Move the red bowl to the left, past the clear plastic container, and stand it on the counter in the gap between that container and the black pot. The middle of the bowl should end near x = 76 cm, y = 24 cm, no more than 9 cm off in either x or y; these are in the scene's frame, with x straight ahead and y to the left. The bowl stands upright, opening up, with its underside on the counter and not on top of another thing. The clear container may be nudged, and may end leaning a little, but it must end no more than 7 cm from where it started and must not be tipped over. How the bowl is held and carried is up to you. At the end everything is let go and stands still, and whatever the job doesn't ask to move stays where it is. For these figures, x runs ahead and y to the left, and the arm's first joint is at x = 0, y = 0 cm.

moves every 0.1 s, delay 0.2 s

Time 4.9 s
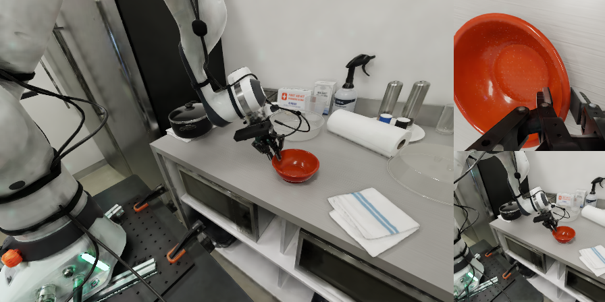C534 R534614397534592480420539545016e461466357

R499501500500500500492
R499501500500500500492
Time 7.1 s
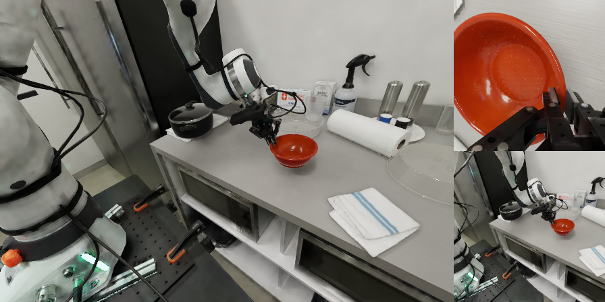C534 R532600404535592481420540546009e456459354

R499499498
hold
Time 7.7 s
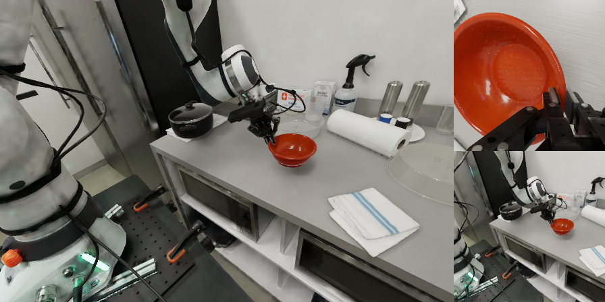C534 R531598402533592480420539545008e455457352

R501502503
R502502502
R502502502
R502502502
R502501502
R497497510500497499492
R492493518500494499492
R484489531500489499492
R479485540500486499492
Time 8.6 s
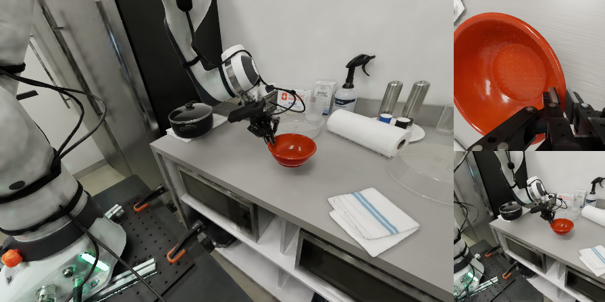C534 R530598403533592480419539545008e455457352

R472482549499482499492
R468481554499479499492
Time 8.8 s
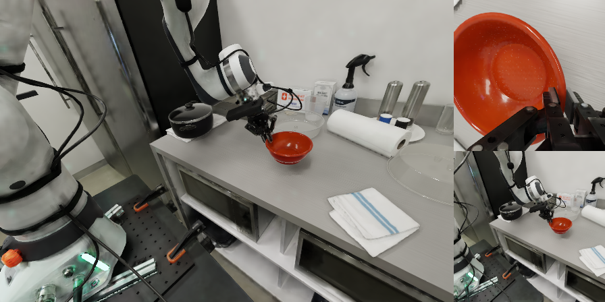C534 R528598408534593483417538541008e455457353

R465482559498477498492
R464484561498476498492
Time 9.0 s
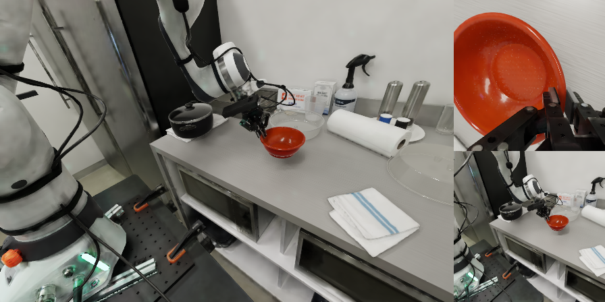C534 R524597413534593485414537536008e453456354

R463488563498476498492
R464491564498475497492
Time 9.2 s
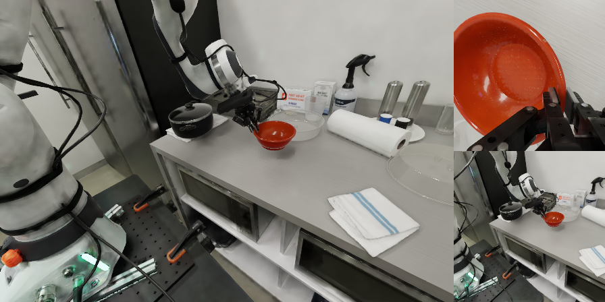C534 R518595423535593490411536526008e451456355

R465497565497475497492
R465502567497475497492
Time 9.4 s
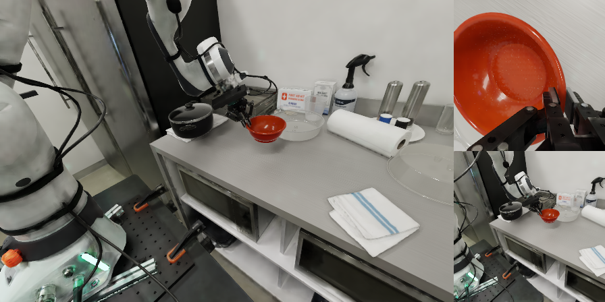C534 R510592435536593496408536512008e449456357

R465508568497475498492
R466512570498475497492
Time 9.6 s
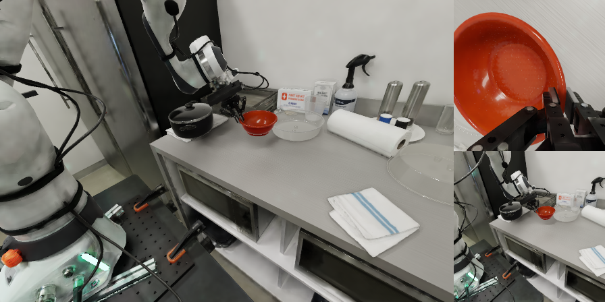C534 R503591444536593500407536500008e447458359

R469520567498476497492
R472526564498477497492
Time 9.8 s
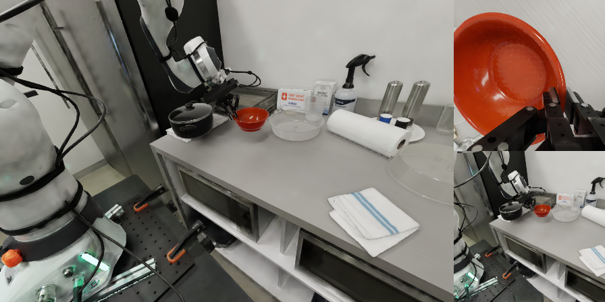C534 R498591452536593504407536491008e446459362

R480536551499484497492
R487544541499490497492
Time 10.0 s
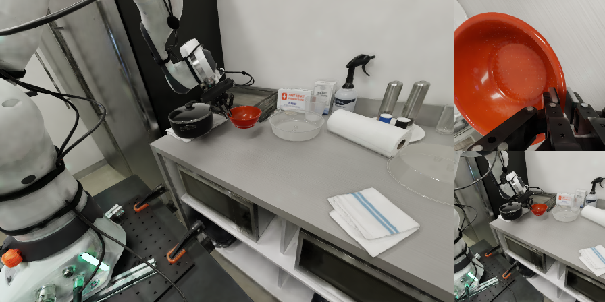C534 R491593463535593509410536477008e445464366

R495545528499495497492
R500543520500496497492
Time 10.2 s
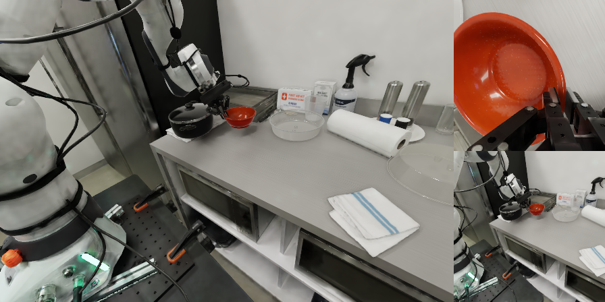C534 R487596469534593511411536471008e445468369

R504533514500497497492
R506525512501498497492
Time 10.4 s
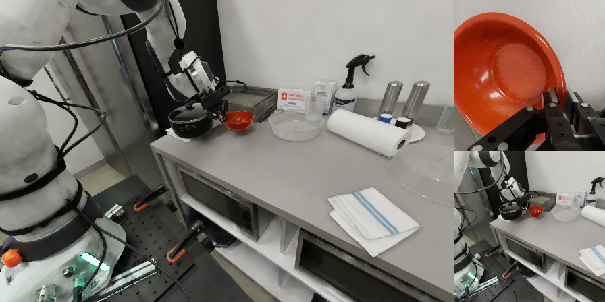C534 R484605473534594511412535468008e445475373

R506514511502498497492
R505506511502498496492
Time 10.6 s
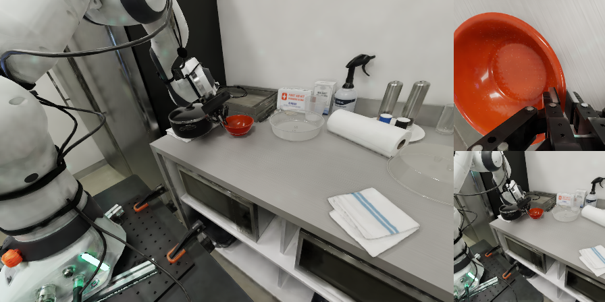C534 R484610473533594510412535467008e446479375

R504502510502498496492
R503502509502498497492
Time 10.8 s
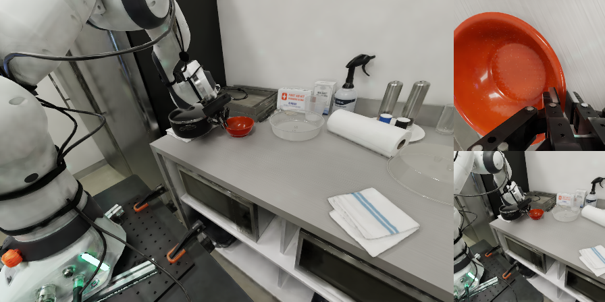C534 R485612474533594510412535467008e446481376

R502502508502498497492
R502502507502498497492
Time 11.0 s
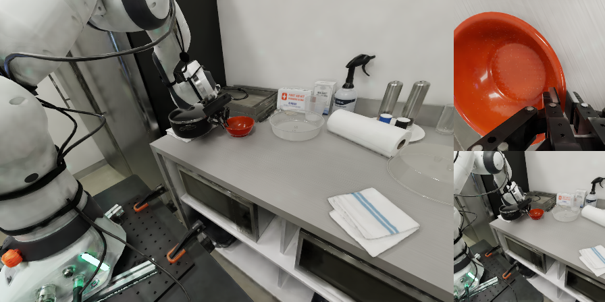C534 R485612474534594510412535467008e446482376

R502502506502499497492
R501501505
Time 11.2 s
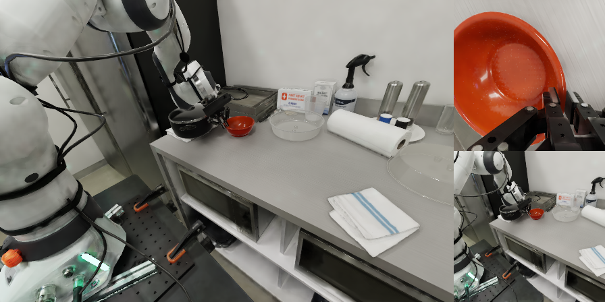C534 R485612475534593510413536466008e446482376

R500500503
hold
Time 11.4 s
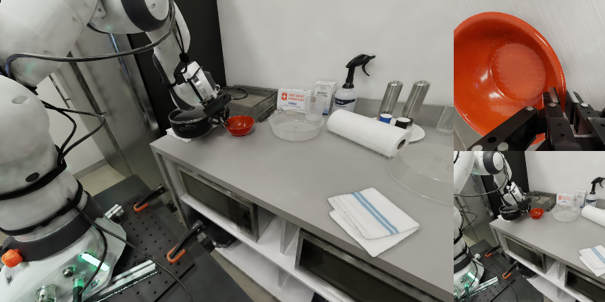C534 R486613475536593511414537466008e445483376

hold
hold
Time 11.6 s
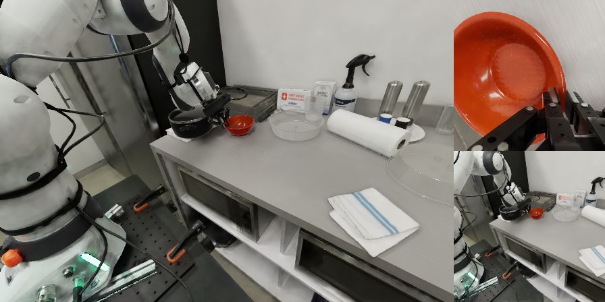C534 R485613476536592512414538466008e445483377

hold
hold
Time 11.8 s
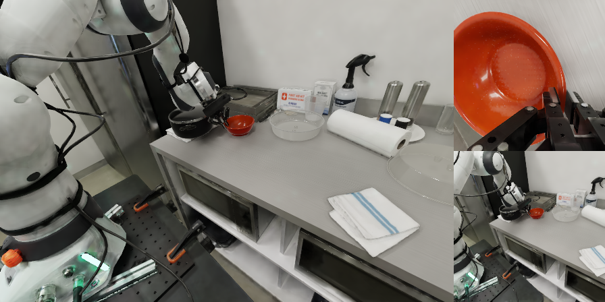C534 R486613476537592512414538466008e445483377

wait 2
R500500499500500501528
R500500499500500501528
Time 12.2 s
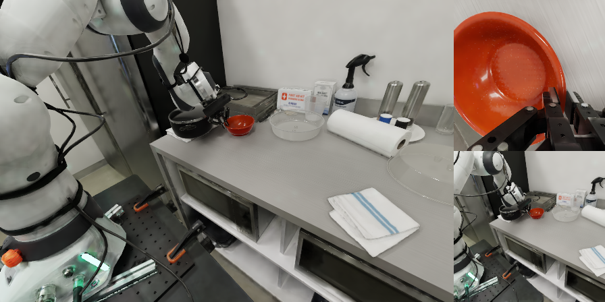C534 R486613476537592512414539467009e445483377

R500500499500500501527
R500500499500500501519
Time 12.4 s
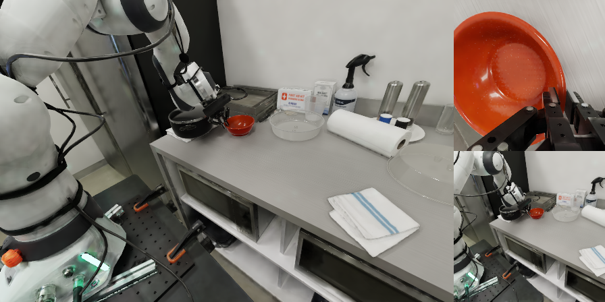C534 R486613476537592512414539467009e445483377

R500500499499500501510
hold
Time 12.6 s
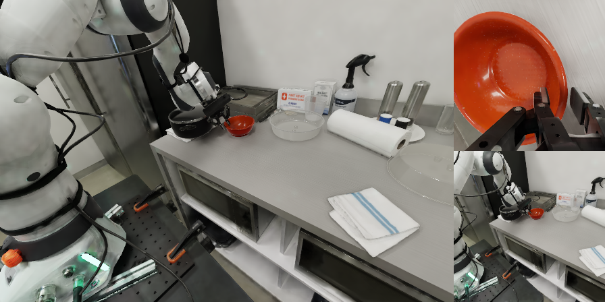C534 R486613476537592512414539467030e445483377

hold
R498500499
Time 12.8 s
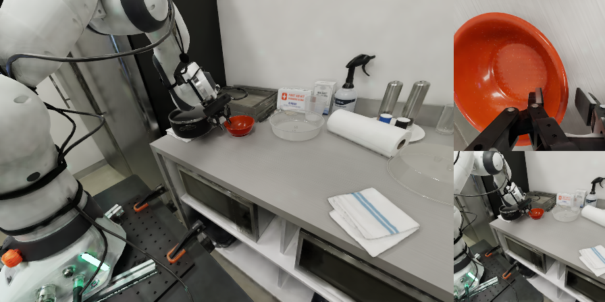C534 R486613476537592512414539467037e445483377

R498500499
hold
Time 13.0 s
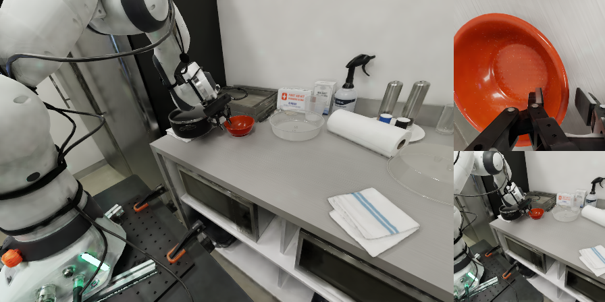C534 R486613476536592512414538467037e445483377

hold
hold
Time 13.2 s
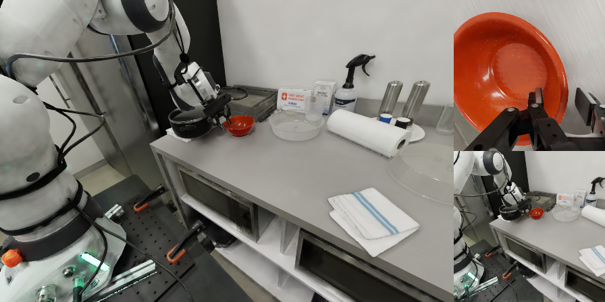C534 R486612476536592512414538467037e445483377

hold
R496489497499500500507
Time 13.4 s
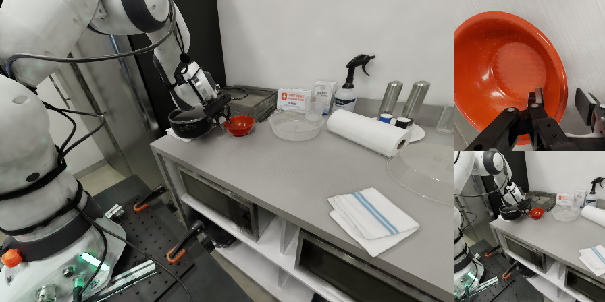C534 R486612476536593512414538466037e445483377

R493479496500500500507
R489460494499500499540
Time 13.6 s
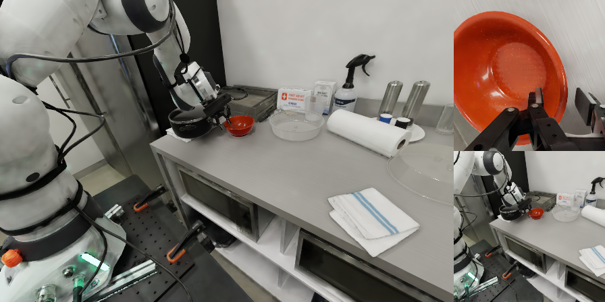C534 R486612476536593512414538466037e445483377

R486445490499501499538
R485437486498501500539
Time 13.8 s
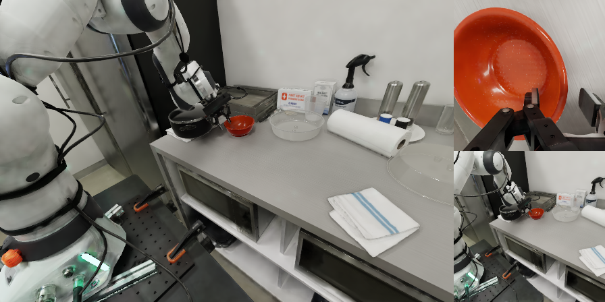C534 R485610477536593513414538466045e445482376

R486436484498501500530
R489447482498501500522
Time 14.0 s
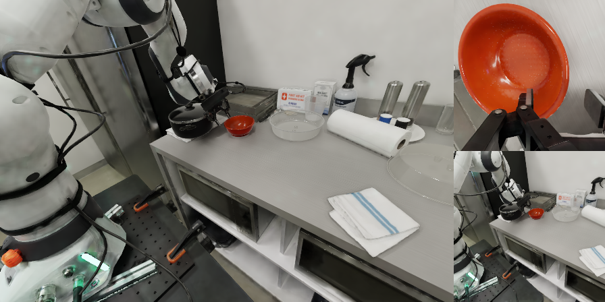C534 R484603478536592514414538466058e444478375

R493460482498500500514
R495478483498500500505
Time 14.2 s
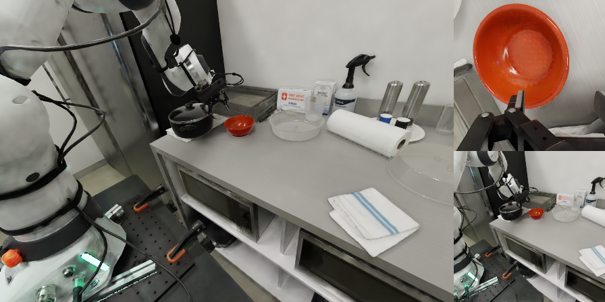C534 R482594479536592514414538467075e443472372

R497490484
R497498486
